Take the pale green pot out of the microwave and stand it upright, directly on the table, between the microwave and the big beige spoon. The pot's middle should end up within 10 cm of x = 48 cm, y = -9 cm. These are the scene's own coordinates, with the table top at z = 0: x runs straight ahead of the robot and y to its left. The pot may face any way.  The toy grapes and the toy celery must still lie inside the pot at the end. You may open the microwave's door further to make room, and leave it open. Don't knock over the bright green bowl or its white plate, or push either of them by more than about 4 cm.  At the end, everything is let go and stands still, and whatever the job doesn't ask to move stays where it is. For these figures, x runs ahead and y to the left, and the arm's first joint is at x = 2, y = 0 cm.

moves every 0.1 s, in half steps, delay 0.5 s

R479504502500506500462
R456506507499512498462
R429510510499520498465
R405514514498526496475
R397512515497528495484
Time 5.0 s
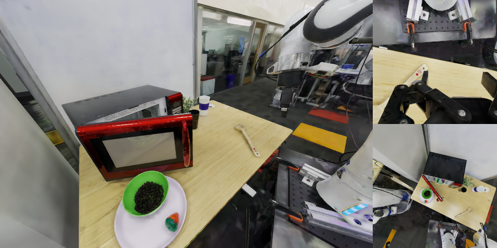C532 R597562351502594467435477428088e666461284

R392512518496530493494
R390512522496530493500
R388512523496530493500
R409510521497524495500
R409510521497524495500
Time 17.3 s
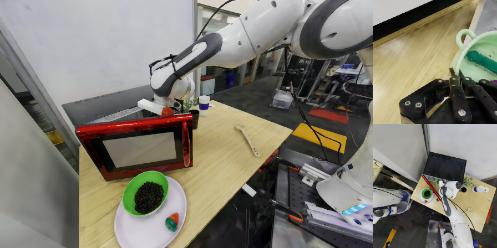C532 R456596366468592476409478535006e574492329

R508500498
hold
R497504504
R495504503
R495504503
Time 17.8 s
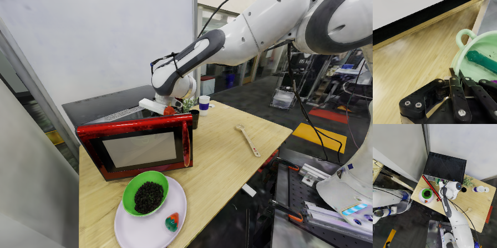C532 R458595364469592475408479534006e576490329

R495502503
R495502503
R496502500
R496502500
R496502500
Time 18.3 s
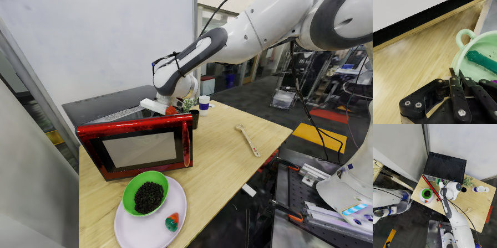C532 R459595364469592476409478534006e576489328

R496502502
R496502502
R496502502
R496502502
R496502502
R496502502
R496502502
R496502502
R509498500500492500495
R522492500501486502495
R542486498499476503495
R563480494499468503495
R584474492496462502495
R599466486496460500495
R610460485496458500495
R617458486496456500495
R623460489496458502495
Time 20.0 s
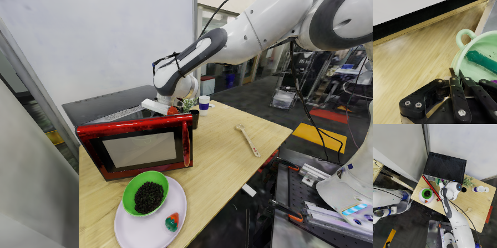C532 R460596365470592475406476525006e577488329

R629464496496458502495
R609470492497468499495
R608474495497472499495
R609474497497474499495
R601478494496476497495
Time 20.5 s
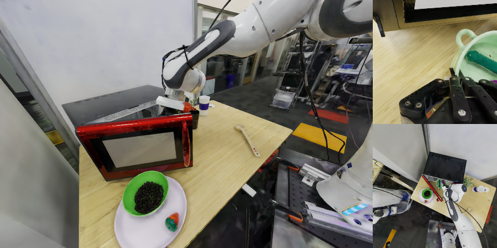C532 R474592367475591468403474501006e583483331

R609478501496478497495
R614478506496480497495
R598480502496486497495
R604482504496488497495
R609486506496490497495
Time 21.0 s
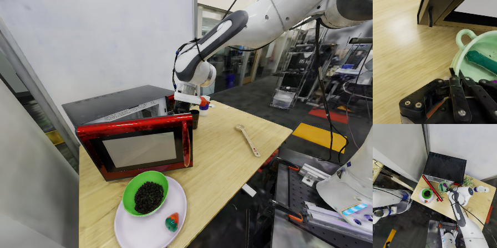C532 R489590371480591464405473484006e590477332

R595488500496492497495
R600490502498494496495
R606492503498494496495
R593492496498494496495
R600494497
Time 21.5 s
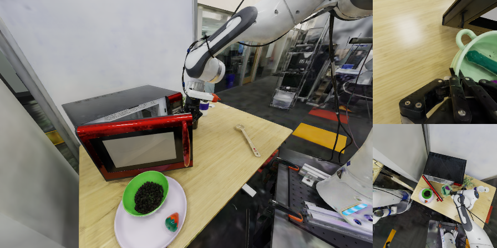C532 R502589375483591462407473476006e596473333

R606498499
R608500500
R615506500498500496495
R617510499500502496495
R617512499
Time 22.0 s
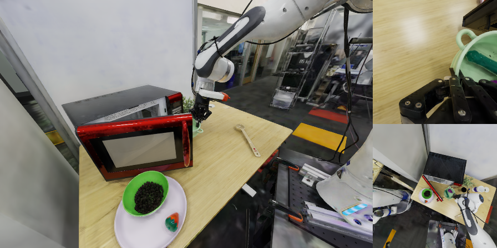C532 R515590380485591462408473473006e601470333

R592506495
R592508495501502497495
R595512495503504496495
R604518500502504495495
R588512495
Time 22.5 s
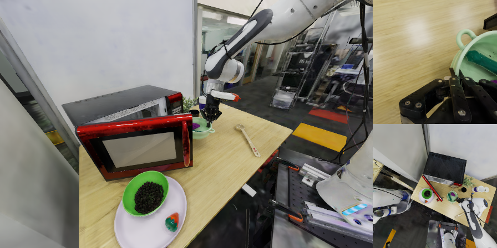C532 R532594384487591461407475473006e606467333

R588514495501504497495
R590518496501504497495
R590520496501504497495
R597526496501506497495
R599532495501506497495
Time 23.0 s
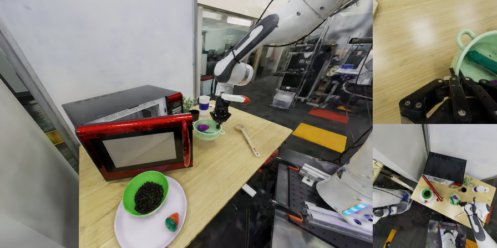C532 R546599386489592462406478475006e609466333

R579524492
R571528490502504499495
R561528491502504499495
R551526489
R544530488
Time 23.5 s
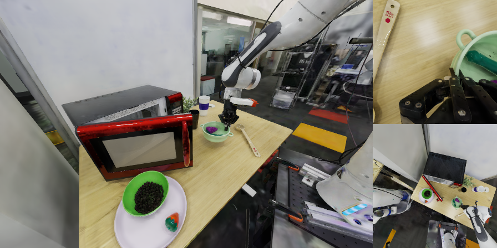C532 R561605389490592463405480478006e611465334

R535530489497504499495
R528530490
R521524489
R517520489
R512518489
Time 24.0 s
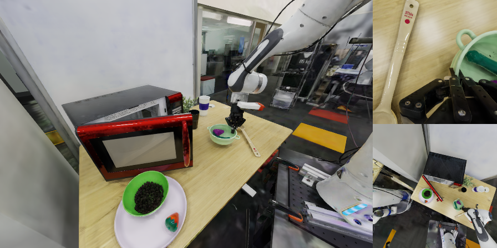C532 R569610390490593464404482479006e612466336

R508518489
R508512489
R506514490
R505514488
R503510489
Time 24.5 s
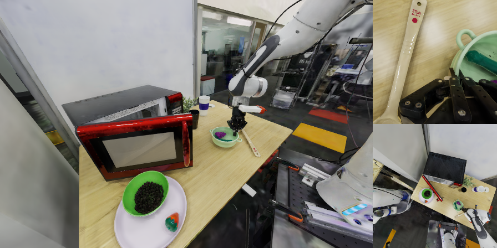C532 R572615390492593464404483479006e611467338

R503506489
R503504489
R503504489
R503504489
R504504491
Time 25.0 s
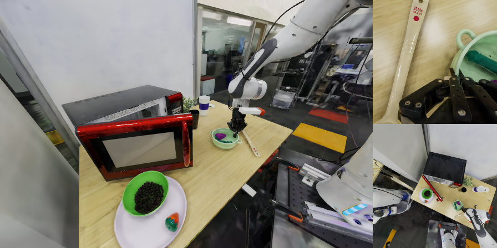C532 R572617390492593464404483479006e610468339

R506502490
R504502491
R503500494
R502500495
R502500495
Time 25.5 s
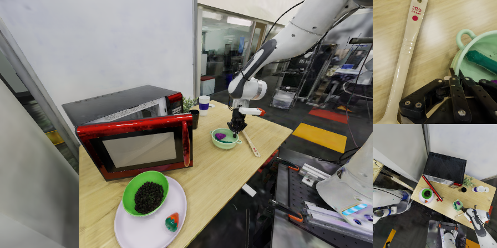C532 R572618390490593463404482480006e610468339

R502500495
R502500495
R502498495
R502498495
R502498495
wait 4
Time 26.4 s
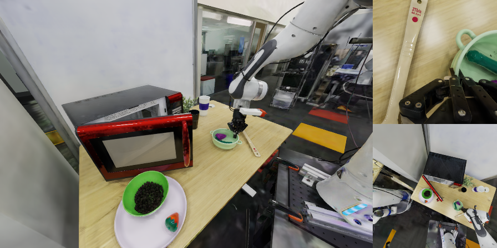C532 R573618389489592463404481481006e610468339

hold
R501498502500500500525
R501498502500500500525
R501498502500500500523
R498496505503500501514
R496496509
R496496509
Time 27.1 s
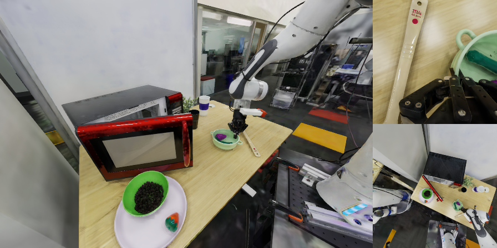C532 R573618388489592463404481481007e611468339

R497496506
R497496506
R497498504
hold
hold
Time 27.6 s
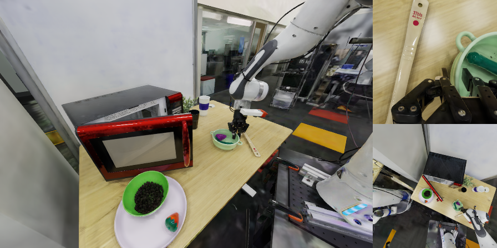C532 R573618388490592463404481481031e611468339

hold
R502492504
R501484506
R504460516
R509438525
